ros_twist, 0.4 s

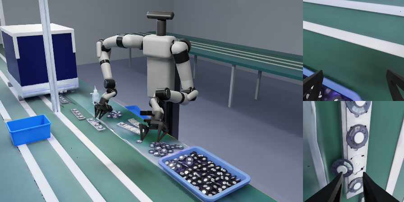R 291 -328 48, 43 -17 -89, 81 -35 46, 28. L 590 282 185, 73 13 -67, -2 -98 -20, 89. Base. Camera 1628 960 825, -79 -51 -34, -54 84 0

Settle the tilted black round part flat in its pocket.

right_twist: {linear: {x: -0.022, y: 0.004, z: -0.014}, angular: {x: 0.02, y: 0.05, z: 0.00}}
right_gripper: {position: 0.027}
left_twist: {linear: {x: 0.000, y: 0.000, z: 0.000}, angular: {x: 0.00, y: 0.00, z: 0.00}}
left_gripper: {position: 0.089}
cmd_vel: {linear: {x: 0.000, y: 0.000}, angular: {z: 0.000}}
